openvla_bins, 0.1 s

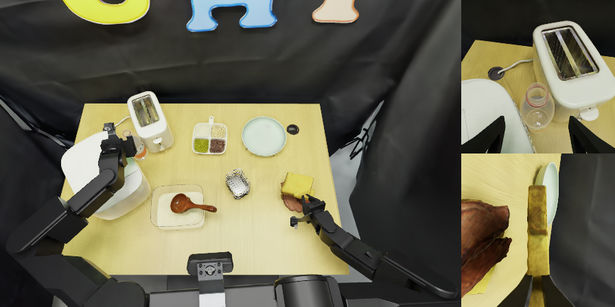R 284 163 1063, -32 -64 70, -11 -71 -70, 6. L -399 -53 1017, -14 -49 86, 99 -15 7, 58. Camera 1149, 0 -42 -91

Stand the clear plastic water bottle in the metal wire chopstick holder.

128 129 129 128 128 129 14 128 128 128 128 128 128 152
